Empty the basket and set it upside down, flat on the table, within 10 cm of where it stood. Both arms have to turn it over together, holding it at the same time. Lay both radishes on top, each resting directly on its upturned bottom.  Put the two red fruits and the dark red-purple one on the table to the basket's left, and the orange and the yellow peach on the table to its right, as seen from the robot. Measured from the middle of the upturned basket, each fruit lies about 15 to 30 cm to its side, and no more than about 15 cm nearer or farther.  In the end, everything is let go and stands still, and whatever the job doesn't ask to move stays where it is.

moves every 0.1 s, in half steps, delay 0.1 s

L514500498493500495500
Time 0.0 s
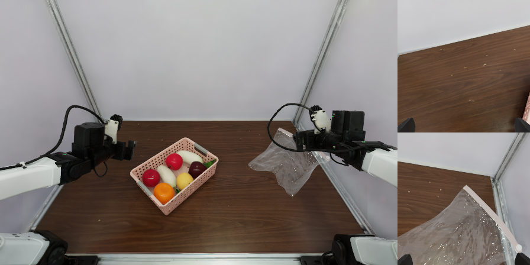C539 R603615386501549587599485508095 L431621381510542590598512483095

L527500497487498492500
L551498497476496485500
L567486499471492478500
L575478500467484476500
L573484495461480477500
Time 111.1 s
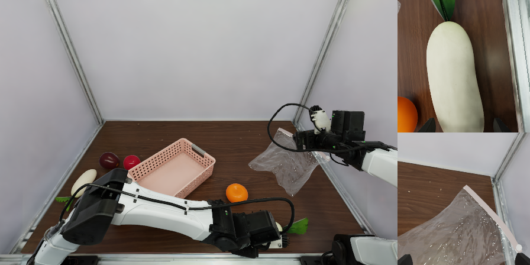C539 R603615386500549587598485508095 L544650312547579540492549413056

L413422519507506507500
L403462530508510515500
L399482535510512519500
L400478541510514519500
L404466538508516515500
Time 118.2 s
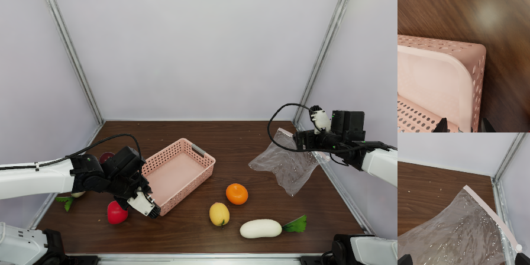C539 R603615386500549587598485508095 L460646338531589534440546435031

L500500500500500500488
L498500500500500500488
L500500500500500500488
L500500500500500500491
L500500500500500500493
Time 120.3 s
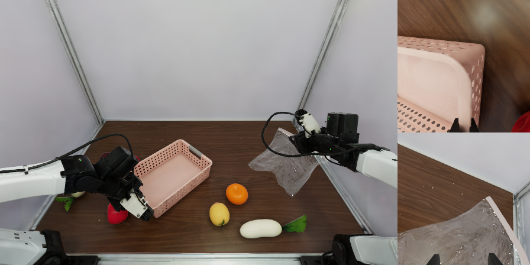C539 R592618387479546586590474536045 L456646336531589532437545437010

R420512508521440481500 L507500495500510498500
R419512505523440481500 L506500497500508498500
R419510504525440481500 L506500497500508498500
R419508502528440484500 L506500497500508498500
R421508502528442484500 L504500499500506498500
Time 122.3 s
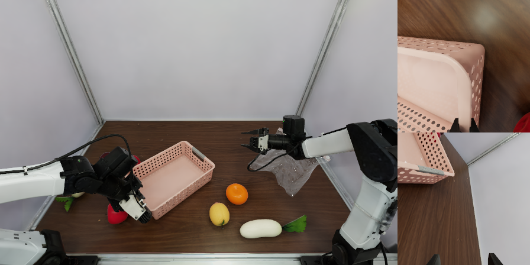C539 R544629394408520533501415553045 L456647335533589531434545440010

R431498491546450504500
R433500491544450506500
R433502489544450506500
R435504489541450507500
R435506487541452509500
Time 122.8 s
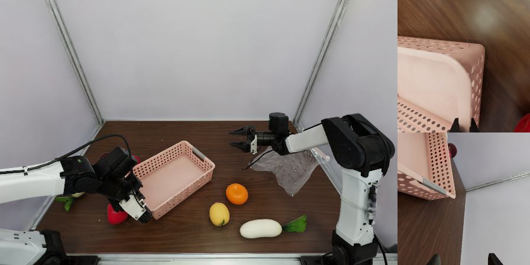C539 R532629396401512511491404528045 L457647335533589531434545440010

R437510486541452511500
R439516486539452511500
R444530485533460510500
R452540484525468509500
R460548481515474506500
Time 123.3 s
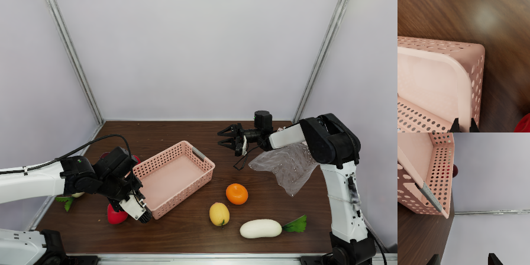C539 R521633397401506490494400503045 L457647335533589531434545440010

R472536484510480503500
R481526489506486503500
R487520490504492503500
R489526491500494502500
R489532489498494500500
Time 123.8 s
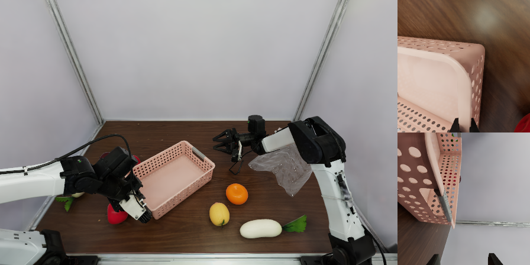C539 R518638396401504485496400497045 L457647335533589531434545440010

R489532489494494499500
R489530489492494497500
R489530489494494499500
R489530489494494499500
R491524489494494499500
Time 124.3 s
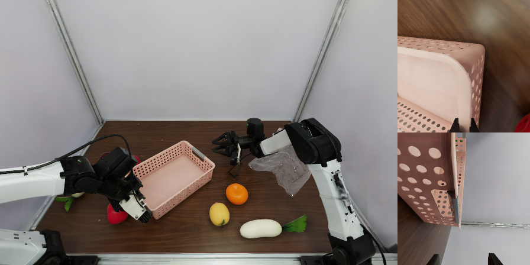C539 R517642396401504484496400495045 L457646335533589531434545440010

R491518489492496497500
R493510491492496497500
R493510491492496497500
R493510491492496497500
R493510491492496497500
R495508491492496497500
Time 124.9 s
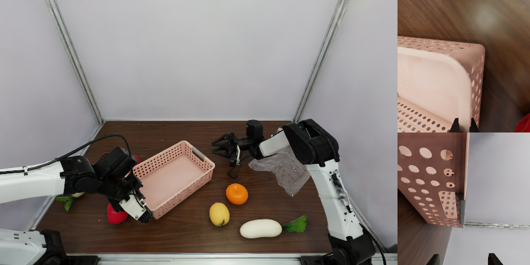C539 R516644395401504483496400496045 L457646335533589531434545440010

R497506494494496499500
R498504498
hold
hold
hold
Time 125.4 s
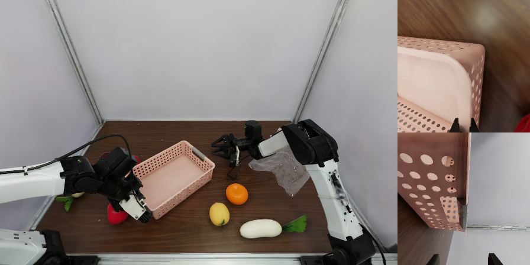C539 R516644395402505482496400498045 L457646335533589531434545440010

hold
hold
hold
hold
R485496490
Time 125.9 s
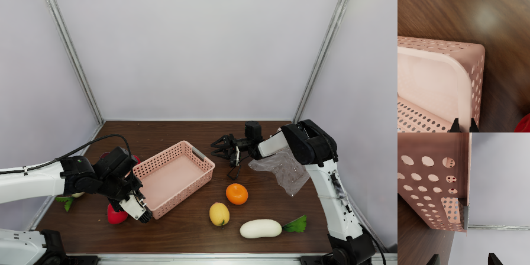C539 R516644395402504481496400499045 L457646335533589531434545440010

R470496480
R459498470
R456500468
R463504473498506498500
R478504485498508498500
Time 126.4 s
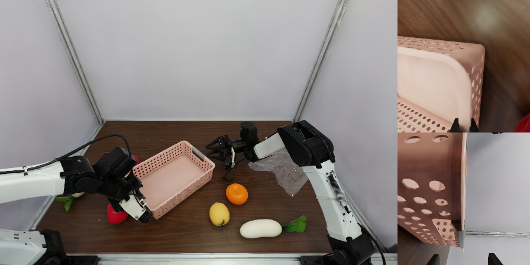C539 R509644389403504478497400498045 L457646335533589531434545440010

R485502490498508498500
R489498492500508498500
R489498491500508498500
R487496488500508498500
R487494488500506500500
